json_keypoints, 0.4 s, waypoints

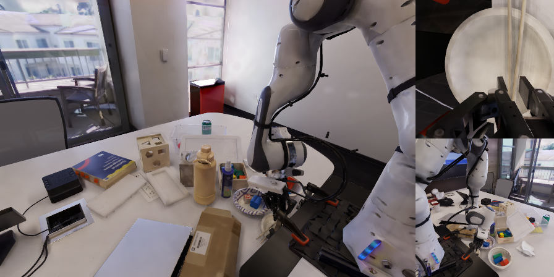R 253 -29 35, -34 17 -92, 94 -1 -35, 22. Camera 50 533 655, 65 -60 -47, -67 -74 2
{"arm": {"points": [294.7, -49.9, 145.4, 233.7, -29.2, 42.0, 273.2, -29.5, 27.3]}}

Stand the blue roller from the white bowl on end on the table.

{"arm": {"points": [297.3, -50.5, 141.3, 236.3, -29.6, 38.0, 275.5, -29.8, 23.3]}}
